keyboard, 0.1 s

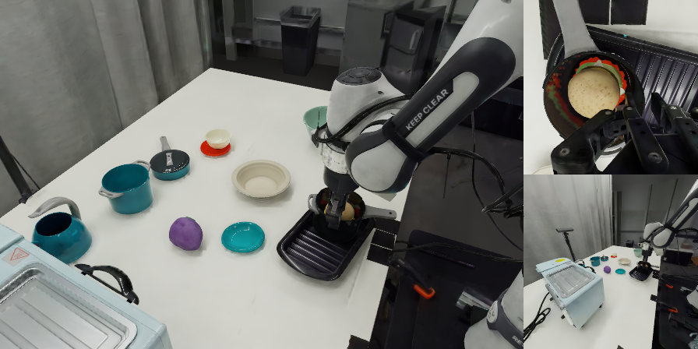R 161 597 590, 2 100 6, -36 6 -93, 24. Camera 682, 0 62 78, 100 0 0

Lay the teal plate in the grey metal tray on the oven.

> a2 r12 s1
